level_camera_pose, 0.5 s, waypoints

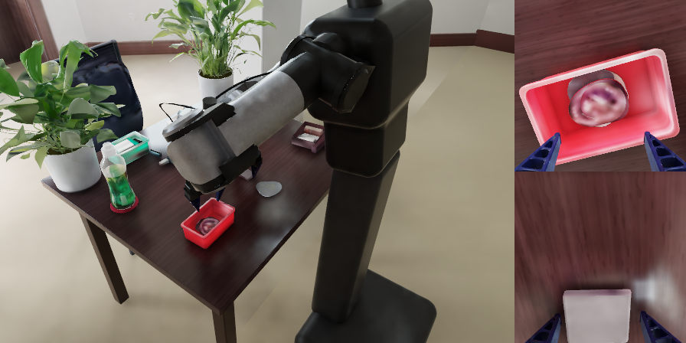R -41 831 1053, 0 100 0, -77 0 64, 61. L -144 733 788, -11 98 13, 76 0 65, 66. Camera 843, 0 62 79, 100 0 0
R490708513500600500423500564061 L464683447489598513576500565066

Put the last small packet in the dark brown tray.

R490707513500600500423500564060
